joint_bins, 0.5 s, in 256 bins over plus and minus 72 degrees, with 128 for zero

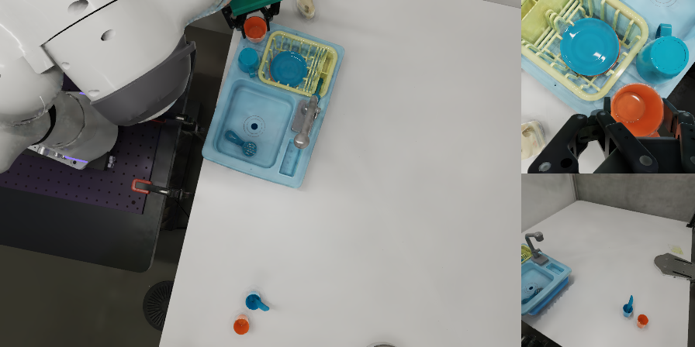R joints 1 40 49 -128 -67 122 -19, 341 329 140, 18 -33 -93, -87 -50 1, 58. Camera 434 -72 1053, -1 6 -100, 98 20 0

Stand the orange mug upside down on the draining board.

129 129 127 128 127 128 129 52
